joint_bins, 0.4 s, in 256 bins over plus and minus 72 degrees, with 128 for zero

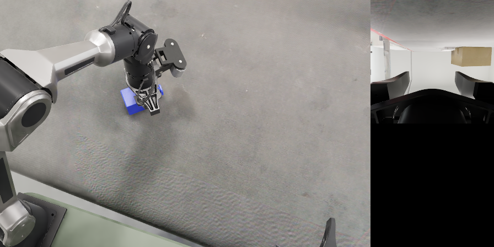R joints 5 0 1 8 18 -8, 177 -276 151, 97 13 -22, -13 99 0, 86. L joints -18 115 -74 0 56 30, 346 189 29, 0 2 -100, 74 67 1, 45. Camera 8 -33 793, 37 13 -92, 34 -94 0

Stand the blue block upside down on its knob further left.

128 128 128 128 128 128 255 128 128 129 128 128 128 254
